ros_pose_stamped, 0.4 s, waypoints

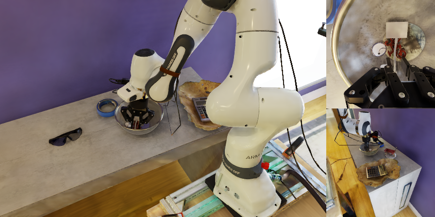R 442 141 25, -3 18 -98, -58 -80 -13, 26. Camera -431 562 1032, 62 -39 -68, -53 -85 0
pose: {position: {x: 0.4418, y: 0.1408, z: 0.0247}, orientation: {x: -0.948, y: 0.305, z: 0.041, w: 0.082}}
gripper: {position: 0.0264}

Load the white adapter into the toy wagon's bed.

pose: {position: {x: 0.4416, y: 0.1408, z: 0.0248}, orientation: {x: -0.948, y: 0.305, z: 0.041, w: 0.082}}
gripper: {position: 0.0001}
